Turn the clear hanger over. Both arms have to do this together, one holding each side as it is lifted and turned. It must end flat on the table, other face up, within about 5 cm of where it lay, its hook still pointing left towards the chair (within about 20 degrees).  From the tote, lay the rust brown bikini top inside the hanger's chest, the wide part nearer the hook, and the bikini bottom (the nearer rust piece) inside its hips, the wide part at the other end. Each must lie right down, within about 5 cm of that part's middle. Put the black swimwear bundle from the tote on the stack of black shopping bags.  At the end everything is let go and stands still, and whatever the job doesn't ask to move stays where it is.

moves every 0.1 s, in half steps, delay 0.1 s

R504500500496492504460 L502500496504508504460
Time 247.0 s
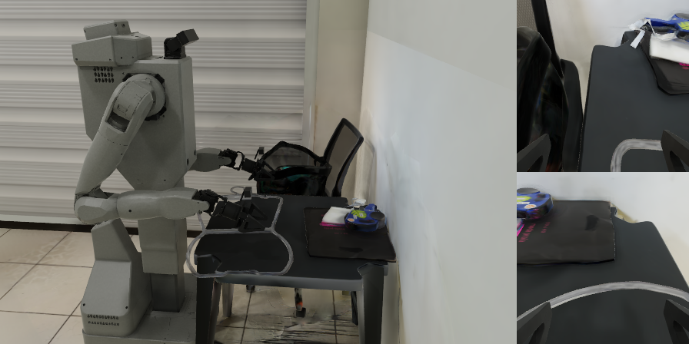C520 R506683610594533488488499401089e349676632 L517683732593536490489499401089e360676746

R508496499493484507460 L503500494511516507460
R513496494487474511460 L505500489517528510460
R519492488483466514480 L509498491521534512480
R525492487480458518500 L515492486528542515500
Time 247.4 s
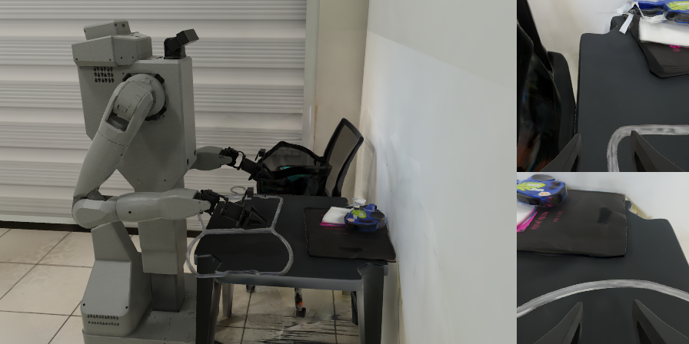C520 R507685611592540502505494400035e351676621 L516686730587545478474504404035e363676755

R527490487478452521500 L516490484532548517500
R529492489477446525500e569468309 L514490480532554519500e607478667
R531492489473440527500e586452291 L514494482536560520500e629462681
R534494484469434532500e606432275 L514496482541566524500e654444692
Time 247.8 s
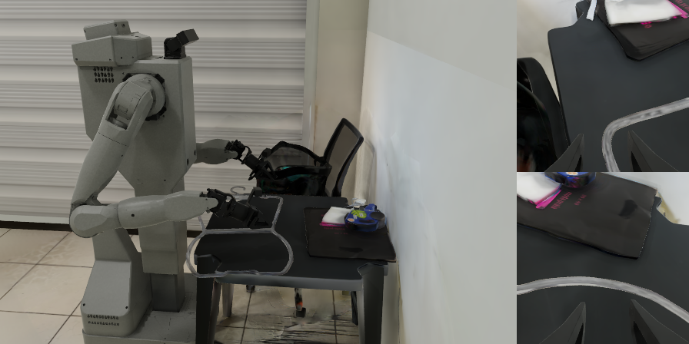C520 R511684610584550519529487405035e358674599 L518685726575556465451513414035e375674775

R537494486468426534500e627410265 L514498482545572527500e681426699
R538496480464420538500e646390258 L516500482550578531500e707404700
R541500473462414540500e669370260 L517506488554582532500e731384696
R544506465459410545500e688354268 L519512490560588536500e752366683
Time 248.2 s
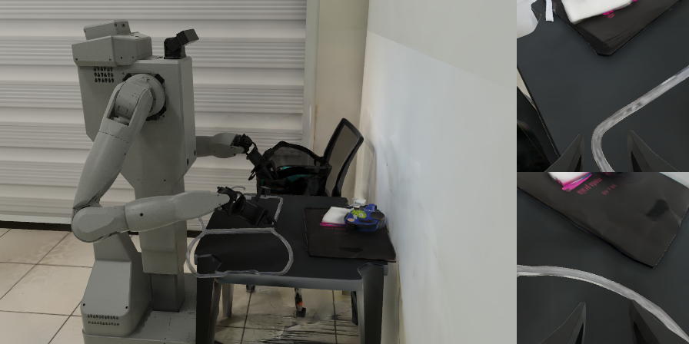C520 R514685612572561535554483417035e370668578 L518685719559566454429517432035e391669792

R548512457455404547500e704346286 L520518496564592537500e768354664
R550520446451402550500e717346315 L522528502569594539500e777348636
R549522436453406545500e708358346 L525538507573598540500e781348606
R544524429452414543500e693370374 L523536522566584535500e741364588
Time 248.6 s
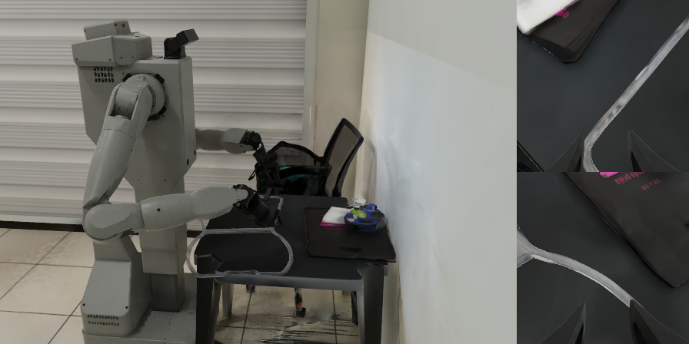C520 R518688615553571546576485437035e385660563 L518686712541576449412518456035e410663804

R544532425454416543500e688384401 L525548525569588539500e744368564
R539532419456426539500e670396421 L526542537564574533500e711380553
R543538419456426539500e671410441 L530552537568580535500e714388529
R539536419460434535500e652422457 L529544543560568530500e684402522
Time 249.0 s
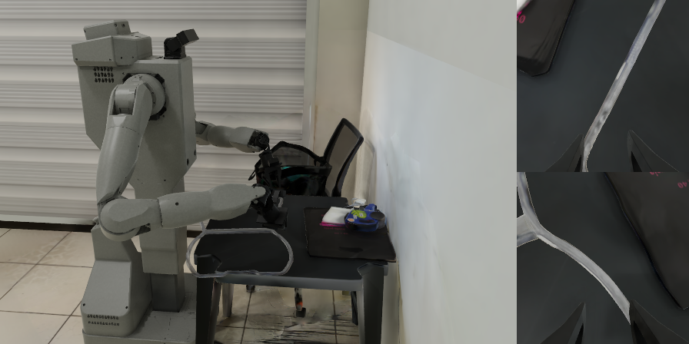C520 R521692615534580550590488458035e399653556 L518690707524584452404514478035e426657807

R542542423460434535500e650436475 L531548543560568530500e676412505
R544548427462436534500e648448492 L533552541559566528500e668424490
R541542435467444528500e631458500 L534546538553560524500e647436484
R538536443470452523500e613466506 L534540536547552521500e628446478
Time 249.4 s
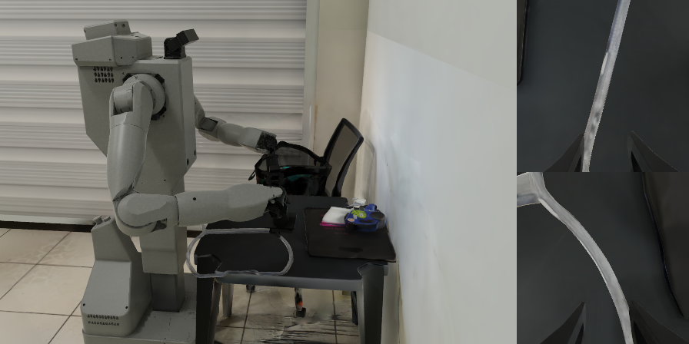C520 R524698610514588546598495480035e412649554 L518696707507591460400508500035e440652807

R533522454478464517500e587474506 L532528537540540516500e601456483
R529508467485478510500e561480505 L532516533529528511500e575464486
R525494485492490503500e535490504 L531502525519516504500e549474493
R514488498 L528492515508504499500
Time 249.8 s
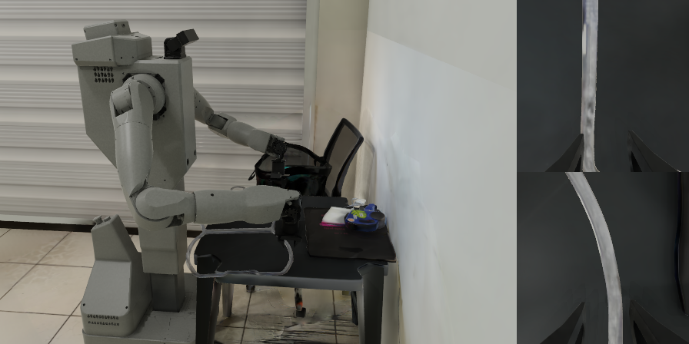C520 R527701603500593538600502494035e422645554 L521701711494597476402498518035e450648806

R502496504 L517492508
R501500506 L503500506
R500500504 L500500504
R500500504 L500500504
R500500504 L502500504
L502500504
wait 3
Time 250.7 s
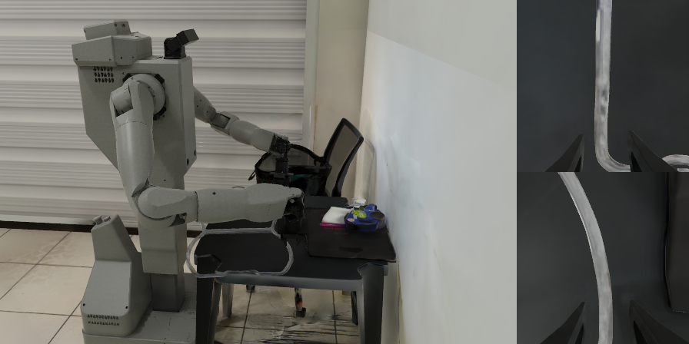C520 R528701603501593538600501495035e424645554 L523700712495597477401499517035e453646805

hold
R500504500 L500506500
R500512500 L498512500
R500514500 L498514500
R498516500 L498514500
R498518500 L498518500
R498516500 L498516498
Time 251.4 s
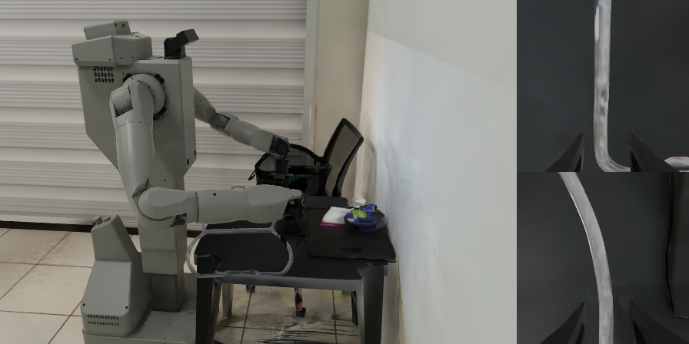C520 R528703604500593538600501495035e424646555 L523701712495597477401499517035e452647805

R498516500 L498516498
R498516500 L498516498
R498516498 L498516498
R498516498 L498516498
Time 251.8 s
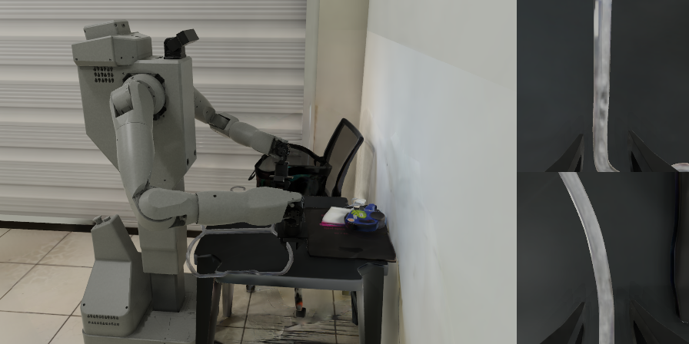C520 R528705604500593538600501495035e424647555 L523704713495597477401499517035e451648805

R500518500 L498516498
R500516500 L500514498e491516491
R498514500 L498514498e489516491
R498514498 L495516494
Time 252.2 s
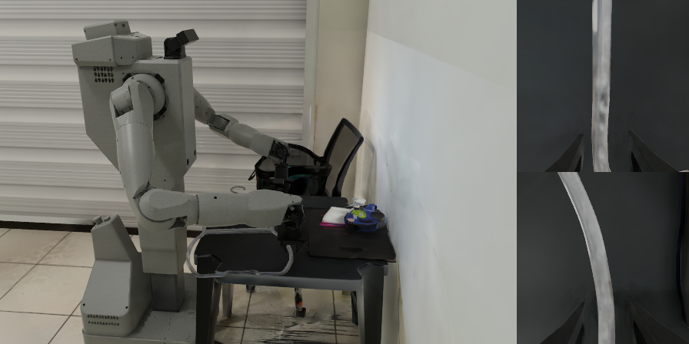C520 R528708604500593538600501496035e424647556 L523707713496597477402500517035e451649804

R500516498 L498514496
R500516498 L500512498
R498510500 L500508498
R498504500 L500504498
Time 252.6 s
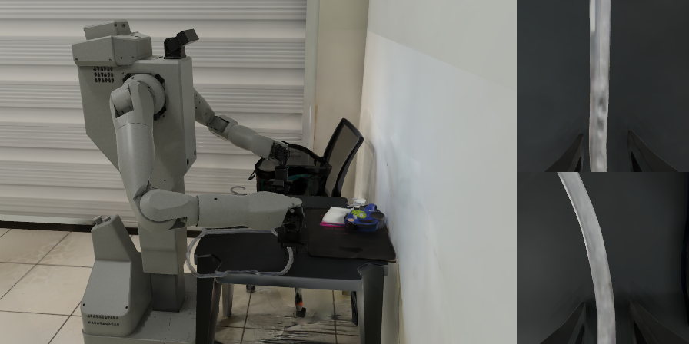C520 R528709604500593538600501496035e424648557 L522708713495597477402499517035e450650803

R498504500
R498504500
R498506500
R498504500
R498504500
R498504500
R498504500
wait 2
L500504498
L500508498
L502508500
L502506500
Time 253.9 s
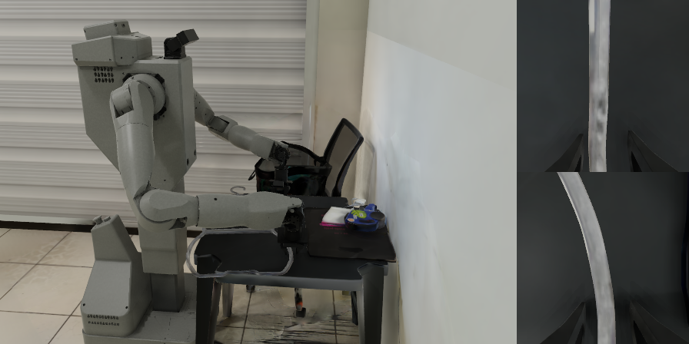C520 R528709604500593538600501495035e424648557 L522709712495597477402499518035e450651803

L500506500
L500506500
L502506500
L502506500
L502506500
L502506500
R500502500500500500465 L500504500500500498465
R500500500500500500465 L500500500500500500465
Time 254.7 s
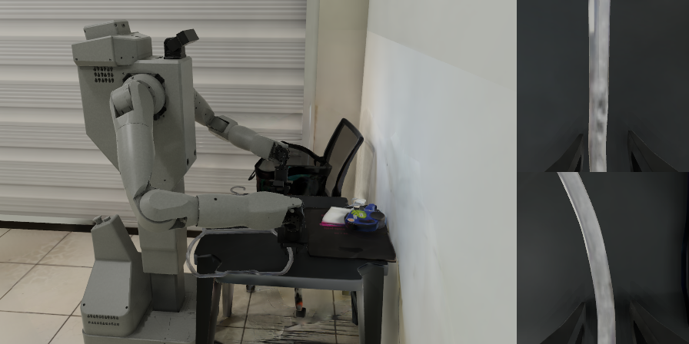C520 R527709604498592538600503496022e423648557 L524709712497597476401501517022e450651803

R508500499500502496478 L492500501500500504478
R510500499500502496488 L492500503500500504488
R510482501499500494489 L494482503500500502488
R510462501499502492489 L494462505502500500488
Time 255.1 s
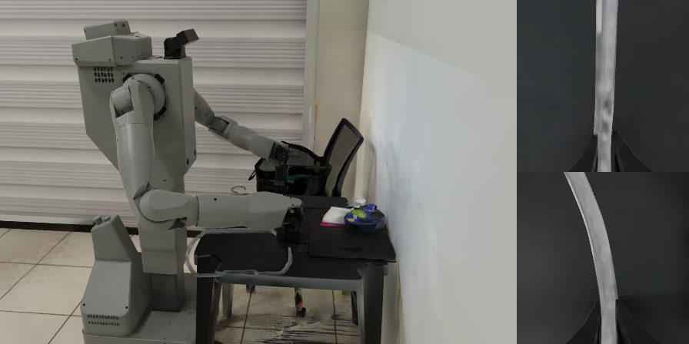C520 R527709604499592538600503496012e423647556 L524709712497597476402501517012e450650804

R510432503500502486490 L497430508501500492490
R507406505502502484490 L496406504500500486490
R507382509503502475490 L499380506500502478490
R505370510503502472490 L499368510501502472490
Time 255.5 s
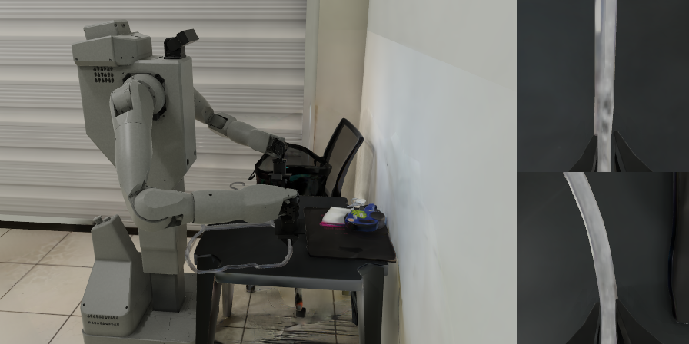C520 R527696606509592538600492497012e419644552 L523695714505598479402509517012e449646808

R499368508504502467490 L493366513500502468490e488460542
R493372509504502465490 L489368511502502468490e486464538
R487378506504502465490 L485374510502502466490
R480382502502502466490 L480380504502502466490
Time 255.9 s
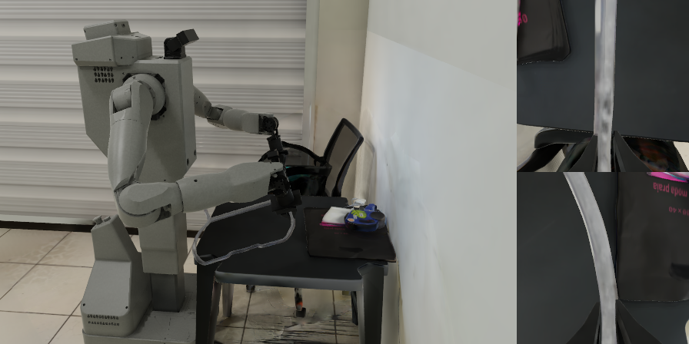C520 R528672608532586541594467495012e411638545 L524669716529593480407533518012e448638815

R480380502502504464490 L484374504502502464490
R482376500504504461490e442462468 L486372504504504461490
R483384494504504459490e441462472 L492370497503504457490e501480512
R487424495503504473490 L494420497503502473490e498504498
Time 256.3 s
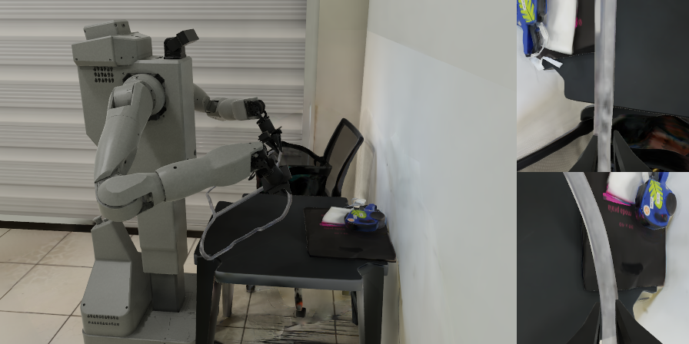C520 R526649609555573542582443493012e401631539 L522645716554582481420557521012e447632820

R487434489501504476490 L493428493501502474490
R488450485498504484490 L491462489500504486490
R494440487500504478490 L503428488501504472490
R497442488502504478490 L503446490500504480490e504520483
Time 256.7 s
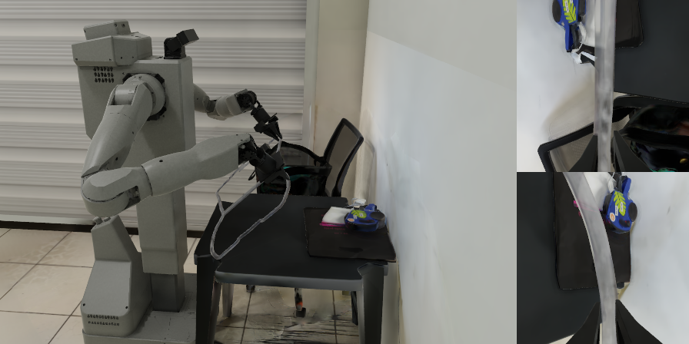C520 R524640607564565541574433491012e394627536 L522636715564574480429567523012e448632820

R496436482501504472490 L506420483500504468490e511528475
R492450483500504478490 L498458484500502482490
R495448476499506474490 L507446475501504472490
R496458484502504478490 L506458485500504480490e504528477
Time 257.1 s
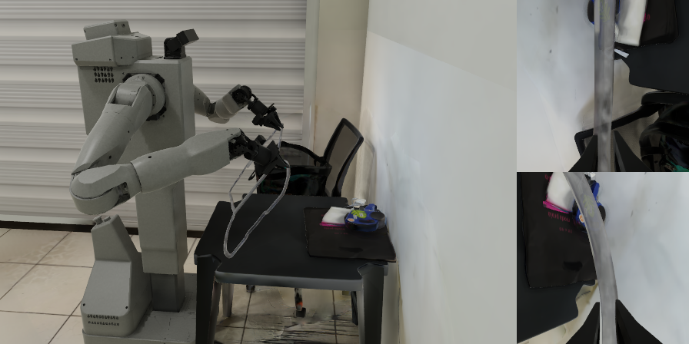C520 R524628603577550539558419489012e387626536 L524623711577560478445580525012e449637816

R500438478502506466490 L514436482500504468490e503538470
R499436472501508456490 L517436474497506458490
R498438468500512450490 L521436470498508450490
R487468477501510452490 L510460477499508452490
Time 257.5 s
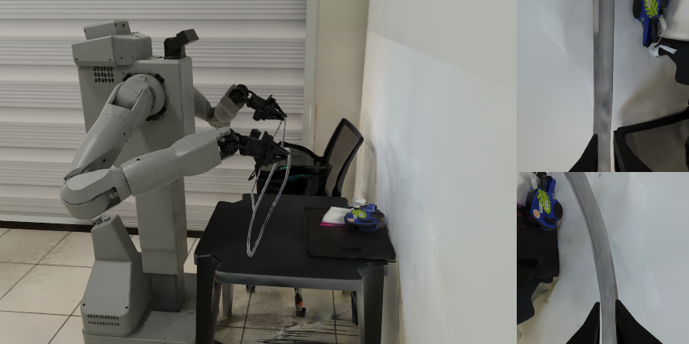C520 R524614599590524535530405488012e378633541 L528609706590534474473592527012e448642812

R480482482501510452490 L502480486497508452490e437548493
R469510491499508458490 L487514493497506458490e409554500
R463530494500506464490 L476538499498506460490e392548506
R465532496501504472490 L468546500496504464490e392540510
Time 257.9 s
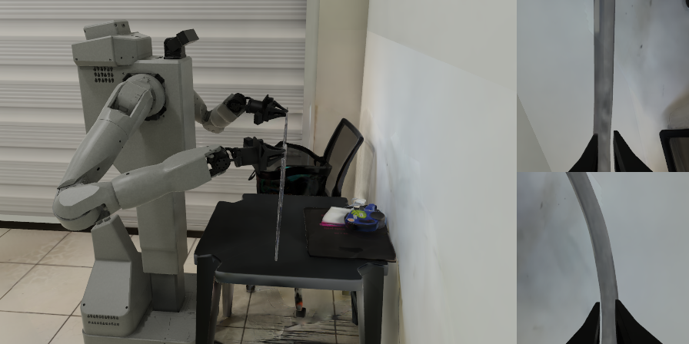C520 R520614597595498531502401488012e368643550 L528607704595511470497596527012e441647812

R470534497500502480490 L466550504495504470490e397532511
R480522500501502488490 L473540507496502478490e414526505
R488510499501500492490 L477528507496500484490e434522499
R498506498 L486520504499500492490
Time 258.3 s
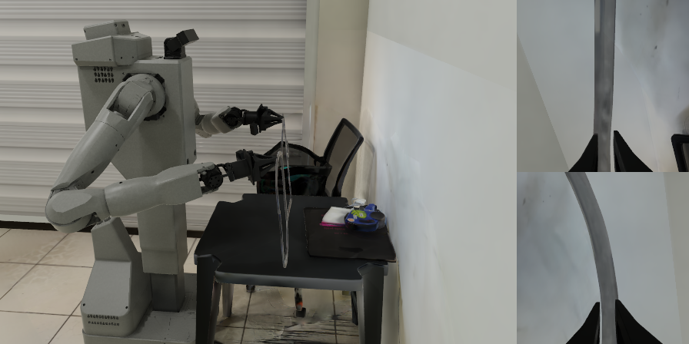C520 R515619597594483530486402490012e359649558 L523614704595494468514596525012e427652813

R502502496 L496510502
R504500496 L502504502
R504500496
R504500496
R502498496
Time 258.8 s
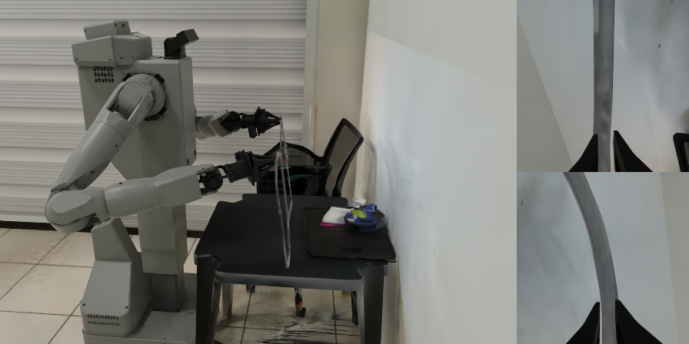C520 R514619597594482530485402489012e359649559 L522615704595493468516596524012e423653813

R502498496
hold
hold
hold
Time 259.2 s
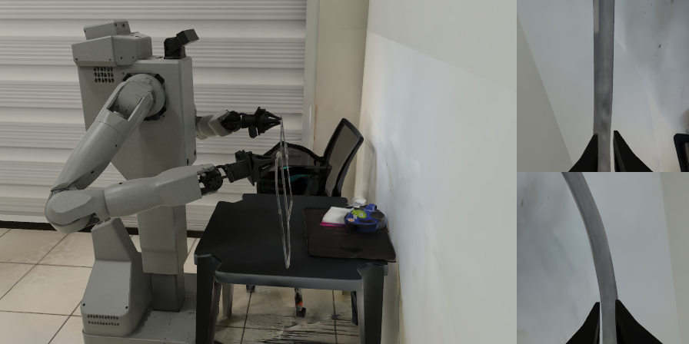C520 R515619597594483530486402488012e359649558 L522615704594493468516596524012e423653813

R500494498501500510535 L498494500501498508534
R500486498500498518535 L494486499500498518534
R498484504497496527528 L493482493499502528529
R494482519496492533508 L492468487499504530509e549512472
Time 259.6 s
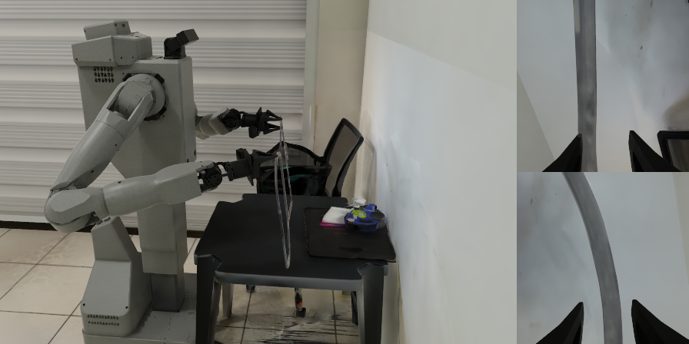C520 R515619595596494529499401484045e360646556 L523618705595510470499596527044e427653811

R489490525494492541500 L484474486498508536500e553512468
R486500522495492545500 L480484484493510543500
R480508520495494545500 L475498489491512547500
R478512517493494545500 L473500491489510547500
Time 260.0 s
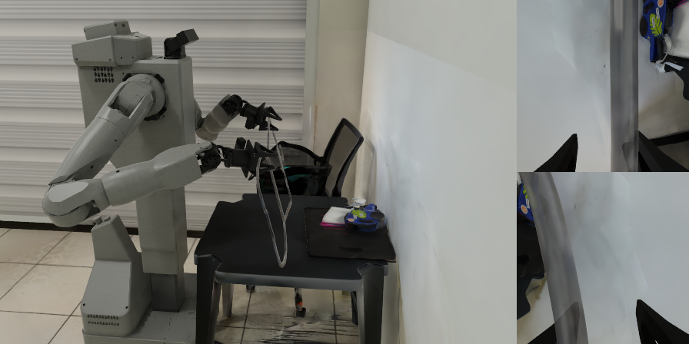C520 R512621597591526533533407482045e364638548 L518619703583542463466591526045e435654807

R471514515493494543500 L469502495487508546500
R469512511492494541500 L465506494485506544500
R465512510492494537500 L462508498484504540500
R460514506492494535500 L458512499484502538500
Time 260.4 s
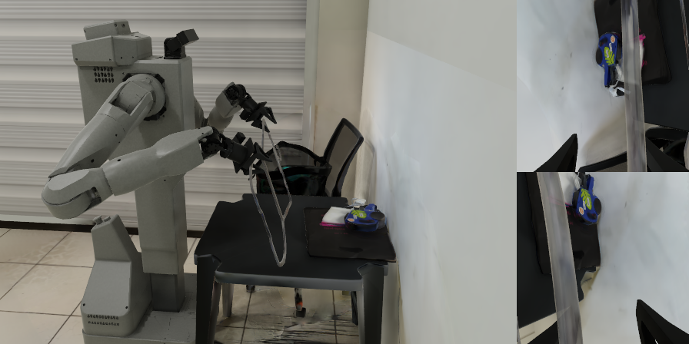C520 R505626599576555535562424484045e368629541 L510621702563563454439576522045e440655804

R462514504491494529500 L460512500485498532500
R464516506493496525500 L462516500489496527500
R472516505492496517500 L468514500492496519500
R478510504493496511500 L476510501493496511500
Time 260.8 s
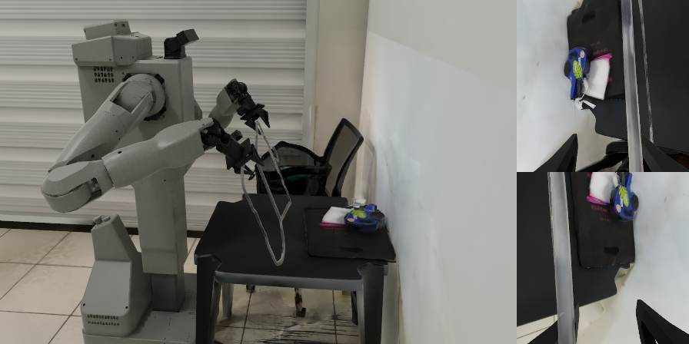C520 R498630600563569536577437486045e369624538 L503625703549572451424563516045e439657803

R488504503494496503500 L488504501494498505500
R496500502494498499500 L494500499e495496507
R500498500496498496500 L500496498e501494508
R500496500496498496500 L502494500
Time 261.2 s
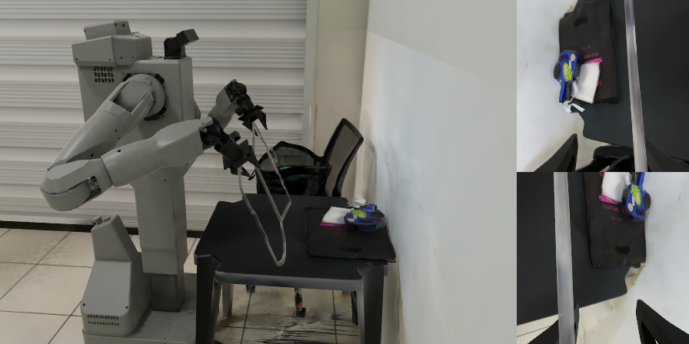C520 R496631601560571536579440487045e369623537 L502625703547572448422561513045e437657803

R502496500494498497500 L502496500
R502496500494498497500 L502496500
L502496500
hold
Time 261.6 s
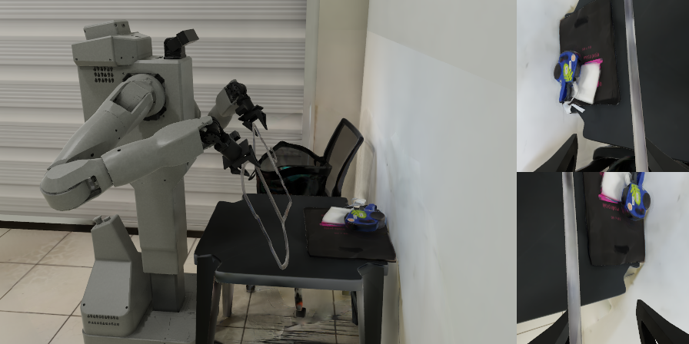C520 R496630601561571535578439488045e369623537 L502625703547572449422561513045e437657803

hold
R490506501498498500461 L490504501500498500461
R482512502498498502461 L480510502500498500461
R466522506500500504475 L466520504498500502475
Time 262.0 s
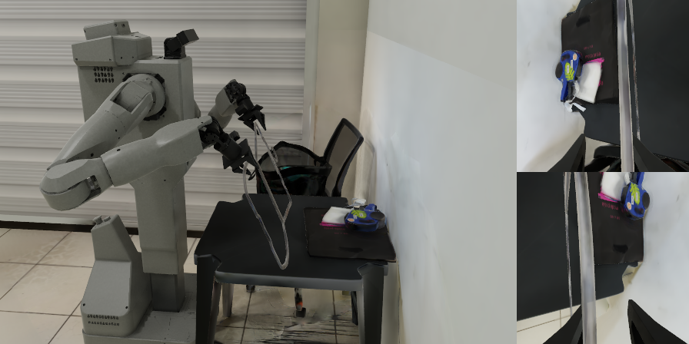C520 R495630600561572534578438490011e367624538 L501625703548571449422562512012e434658804

R458530505501500506500 L454532505497500506495
R444538506501498508500 L444538506497496508500
R436544507501498510500 L434546507497496512500
R426552506500498514500 L422552509498492514500
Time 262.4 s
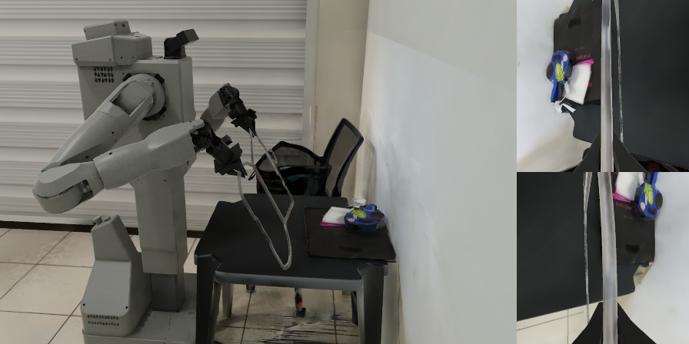C520 R486636601557574535581442492007e359628543 L491631704546572448419558510007e423659806

R418558509500498518500 L417560511498488516500
R410570508498496522500e423540565 L403574511500484520500e365510501
R406580508497496525500e420546575 L395588514501482526500e342510493
R402590509497496527500e420540579 L389602514503478530500e319506482
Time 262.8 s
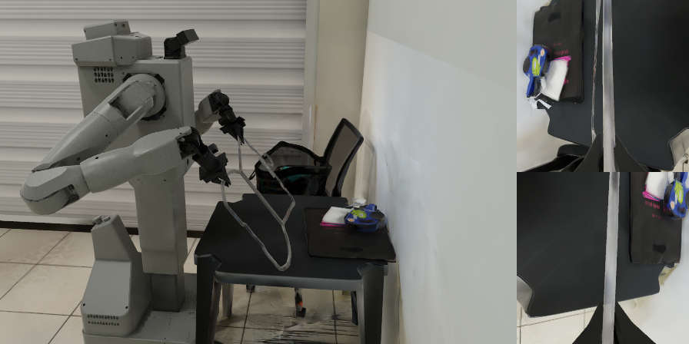C520 R471646603549580534586449495008e346632552 L478641706543576451414551506008e406660807

R402600507495496529500 L381616515504474532500e294498472
R406606504493496531500 L375632514504472536500e275488463
R408610504492494533500e442512561 L369644514504472538500e257474450
R412614504494492535500e453526566 L369660514504470540490e248464437
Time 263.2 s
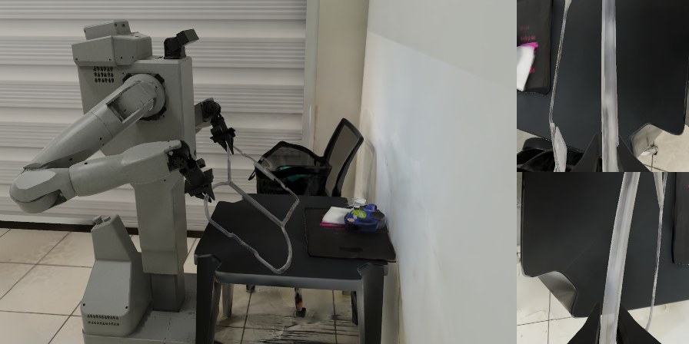C520 R457662604538587532592461497013e333635563 L467654707536582456409541501011e387660805

R414616503494494535495 L367672515505470542490e244456424
R418622503494492537494 L369688514505470546490e249450411
R422622501492490537494e480516536 L371698514503470548490e260446402
R427624498492492537490e490530539 L377708512504470550490e285450397
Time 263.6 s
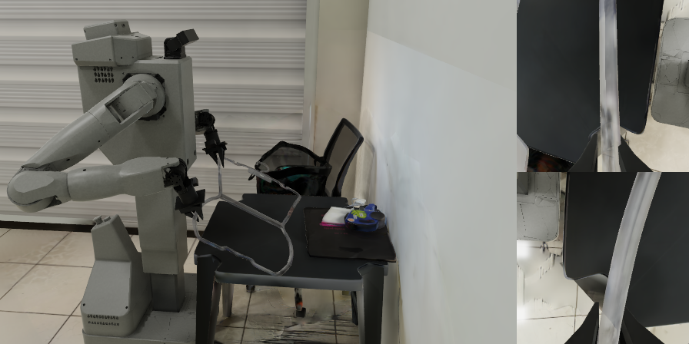C520 R447682605523593530597476499014e328638571 L456670709527588461404527496013e366657799

R433624497492492537490 L384712509502474550490e318458397
R443608498496492533490 L400696507501476546490e359470405
R457584495495492527490 L420668503500482540490e400484418
R472558499496494519490e513516505 L452614501501488526490e447498441
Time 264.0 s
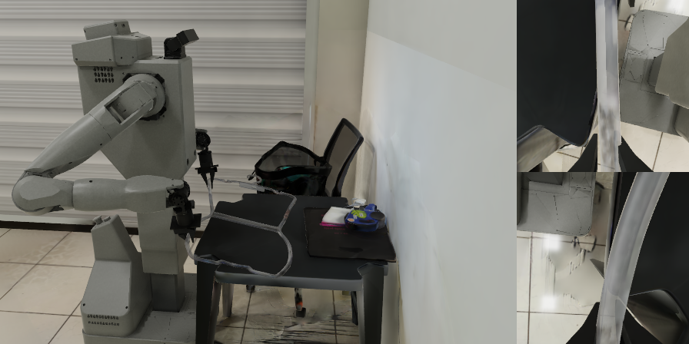C520 R438703604504596526600495501012e328642574 L442698709509592463401504486013e348654789

R484542504500498514490e511518507 L486558502502494514490
R490528503501498510490 L500528502501496506490
R492524503501500508490 L504522502500496504490
R492518503499500506490 L502518500e496508478
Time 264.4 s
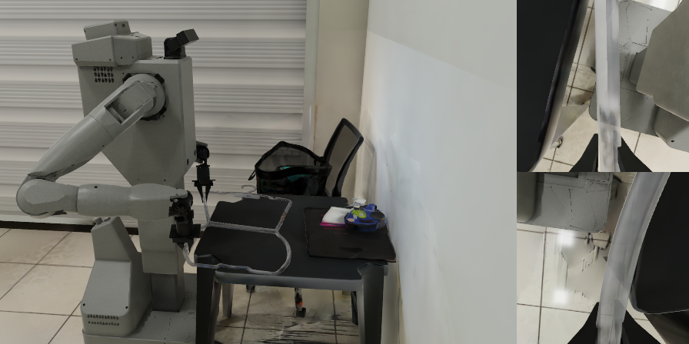C520 R436709605499597526600501503011e331644574 L439707710504593464401498485012e343654783

R490516503499500506490 L502516500498498504490e493510477
R492510501 L504510498
R494508503500498504504 L504508498
R494506503 L504504500
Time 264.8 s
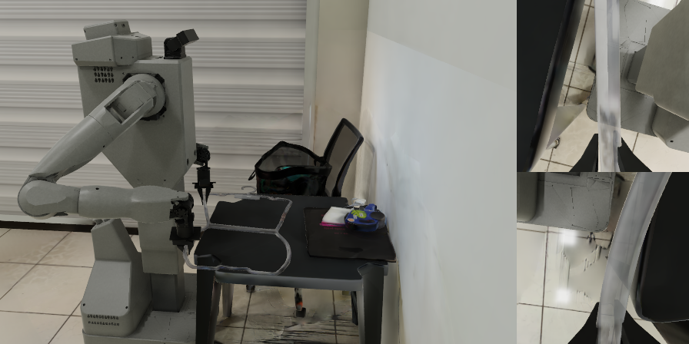C520 R436711605497597525600502502011e331645574 L439709710502593464401496485012e342655781

R492504503 L504502498
R494502501500500504490
R494502501
R494502501500500504504
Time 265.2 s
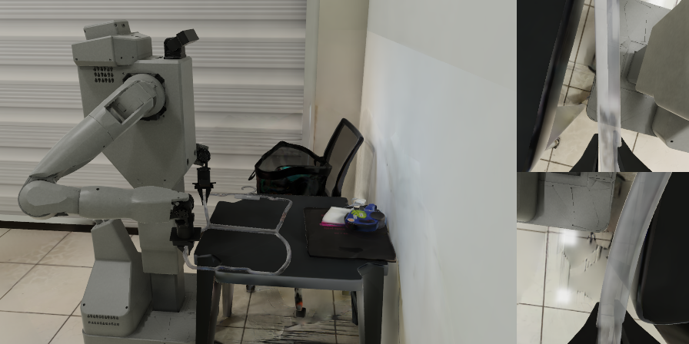C520 R436711605497597525600503503011e331645574 L439710710502593464401496484012e342655781

R494502501
R494502503
R496502502500500502490
L504498500
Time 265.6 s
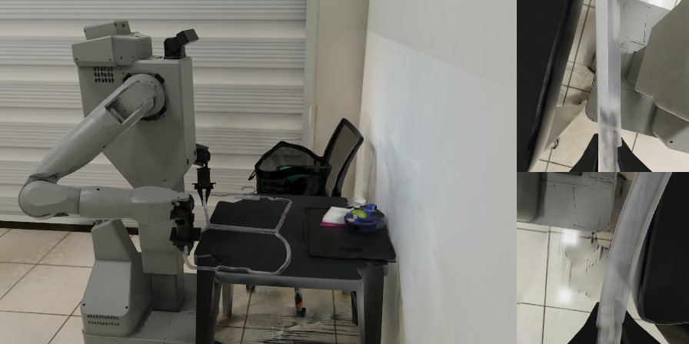C520 R435711605496597525600503502011e332645574 L439710710502593464401496484012e342655780

R496500502502500500504 L504498500
hold
Re501494494
R498500502500498500490e503496492
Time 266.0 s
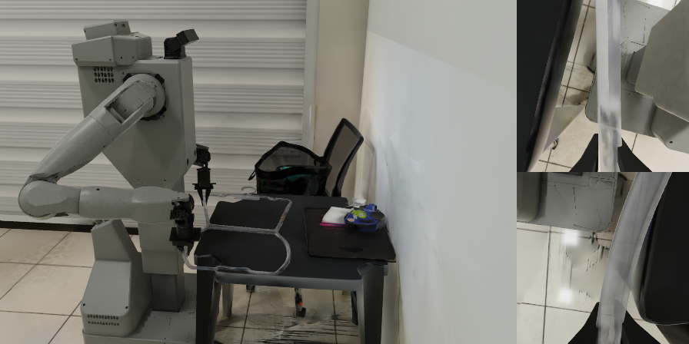C520 R435711605496597525600504502011e332645574 L439710709502593464401496484012e342655780

hold
R500500502500500500504
hold
R500500500500500500524 L500500502500500500523
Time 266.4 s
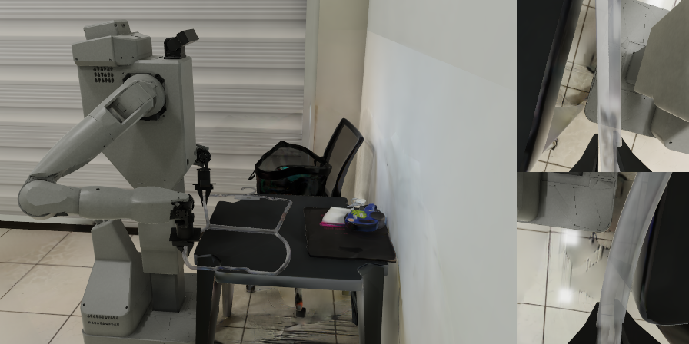C520 R435711605496597525600504502011e331644573 L439710709501593464401495484012e343656780

R502500498500500500524 L498502502500500500523
R506488497500502498517 L496488500500502500520
R515472492497502494500 L488474497500506502500
R517454486495502494500 L494456501500508504500
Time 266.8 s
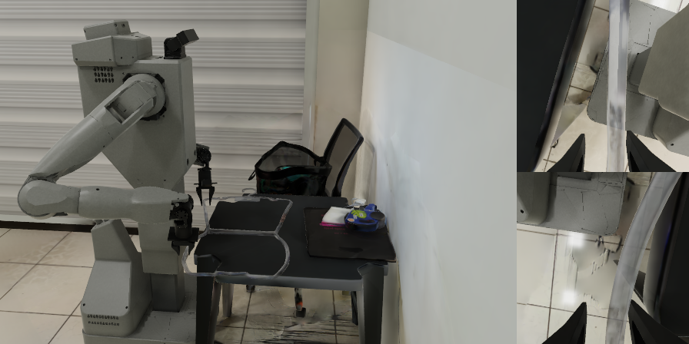C520 R433710606493596526600506504033e331644573 L440708709503593463402496481033e344656780

R514444484493502495500 L501448506502510504500e521510510
R518438464485504494500 L525450523509516507500e568532531
R521438451479502494500e515462450 L544454535511518513500
R521442437473502495500e521456439 L561454546514524517500e664542584
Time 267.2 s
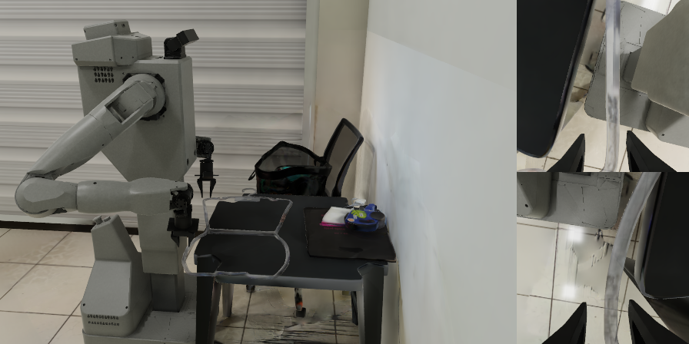C520 R434699601493598520600506503033e332640568 L443698711495593465402489486033e352660784

R522446429469500495500 L577452560518526518500e716512633
R522448429469500493500 L584446569523530524500e785450696
R523448433471500493500 L593438580525534529500e836392722
R521450437473500493500 L609424599530540537500e873336726
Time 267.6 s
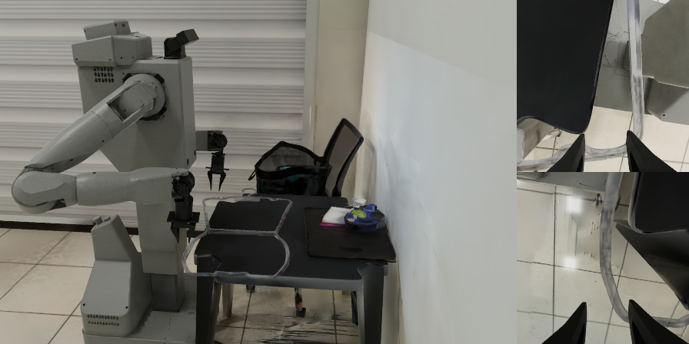C520 R436689588493600501600507503033e335633559 L452693715487594469401485494033e375663797

R521452437473500493500 L634408622537544540500e905282721
R520458445477500492500 L661388649543548540500e912234710
R517466458481500494500 L686366675547552541500e916188698
R515476470487502495500 L716350708539540524500e855154704
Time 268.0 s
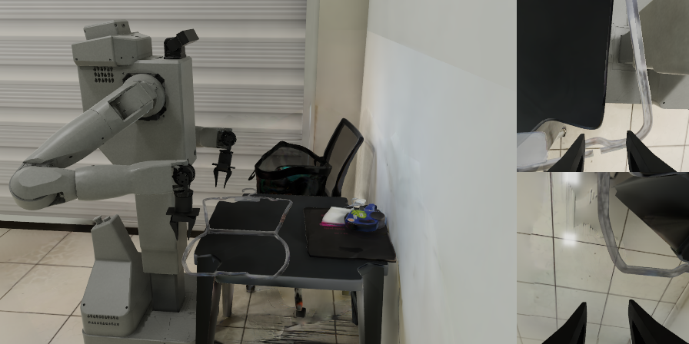C520 R437681578494599486600506503033e337629555 L458690715480594473402481506033e396658809

R516482478491502495500 L746334742531528509500e797120713
R515488486495502494500 L770338780524496497500e732084722
R515492490497502492500 L758344781524490497500e696098706
R513494492497502492500e499510508 L776350812517460488500e635068704
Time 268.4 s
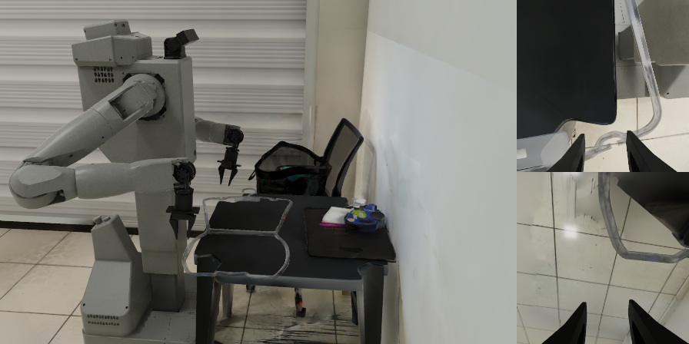C520 R437680576494598483600507503033e338628554 L464686715477594474403481516033e414649817

R513494494497502494500 L761356803515456488500e603096682
R513494494497502494500 L744362793515454490500e572126661
R515494494497500492500 L756370810506426483500e529110652
R510496495 L767376823497400476500e491092640
